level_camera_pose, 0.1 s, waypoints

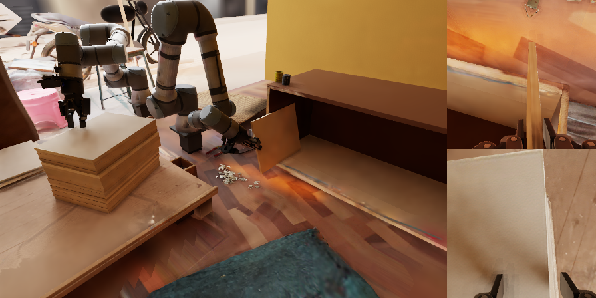R -554 386 891, 2 92 -38, -92 16 35, 61. L 132 584 1040, 66 67 34, -65 27 71, 24. Camera 614, -2 49 87, 100 3 0
R361597473502592462408516535061 L533646510566567534435527571024

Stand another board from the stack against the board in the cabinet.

R361596473501592461408516535060 L536660508566566535435527571024
